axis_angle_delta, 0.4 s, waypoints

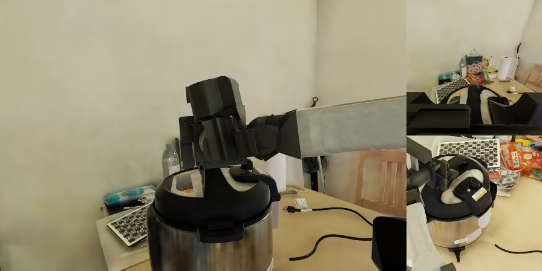R 567 162 315, 85 -52 -10, -53 -85 1, 74. Camera 173 459 434, 81 -57 -13, -58 -81 -6

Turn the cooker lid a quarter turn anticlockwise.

position: 1.2 -0.3 -1.2; rotation: -0.56 0.01 0.83 1.1
